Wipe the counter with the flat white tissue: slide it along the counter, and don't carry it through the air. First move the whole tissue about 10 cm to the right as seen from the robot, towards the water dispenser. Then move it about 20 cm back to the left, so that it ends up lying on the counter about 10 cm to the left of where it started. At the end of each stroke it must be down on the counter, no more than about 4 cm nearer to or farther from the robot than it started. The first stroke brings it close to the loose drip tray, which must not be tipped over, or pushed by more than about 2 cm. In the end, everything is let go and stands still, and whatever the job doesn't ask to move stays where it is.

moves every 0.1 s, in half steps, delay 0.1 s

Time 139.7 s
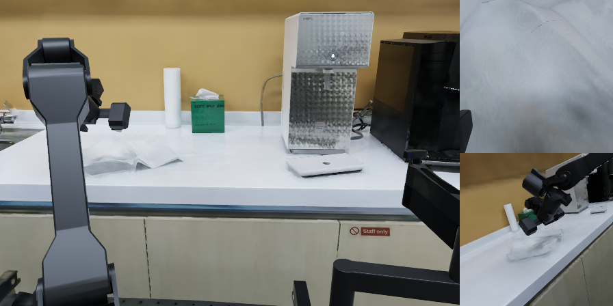C518 R420559481508561579600495493086

R501456457504494501500
R502476478
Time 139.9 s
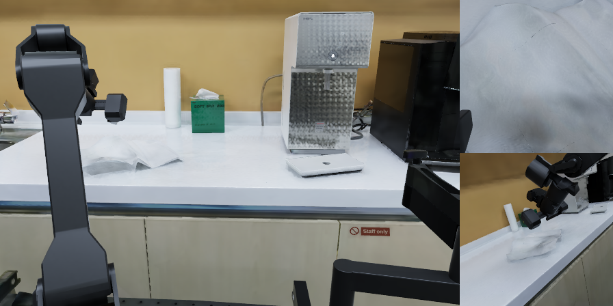C518 R419555476506561579600496495086

R502488494
R504492501
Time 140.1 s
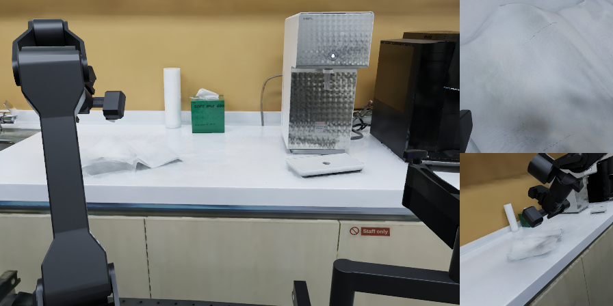C518 R419554476505561579600496496086

R504492501
R502492501
